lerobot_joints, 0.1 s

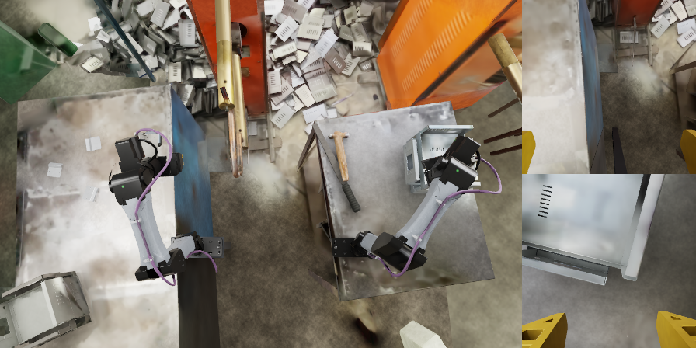R joints -35 85 92 -82 10 40, 224 -502 244, 12 -30 -95, -97 -23 -5, 56. L joints 14 77 98 -83 6 10, 275 359 307, 48 1 -88, 3 -100 1, 93. Camera 23 -6 1257, 21 5 -98, 0 -100 -5
{"right_j1.pos": -34.9, "right_j2.pos": 84.7, "right_j3.pos": 92.5, "right_j4.pos": -82.2, "right_j5.pos": 10.0, "right_j6.pos": 40.4, "right_grip.pos": 61, "left_j1.pos": 13.6, "left_j2.pos": 77.0, "left_j3.pos": 98.1, "left_j4.pos": -83.2, "left_j5.pos": 5.9, "left_j6.pos": 10.3, "left_grip.pos": 100}

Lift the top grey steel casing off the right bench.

{"right_j1.pos": -36.8, "right_j2.pos": 86.7, "right_j3.pos": 94.1, "right_j4.pos": -84.2, "right_j5.pos": 12.3, "right_j6.pos": 46.2, "right_grip.pos": 60, "left_j1.pos": 13.6, "left_j2.pos": 77.0, "left_j3.pos": 98.1, "left_j4.pos": -83.2, "left_j5.pos": 5.9, "left_j6.pos": 10.3, "left_grip.pos": 100}
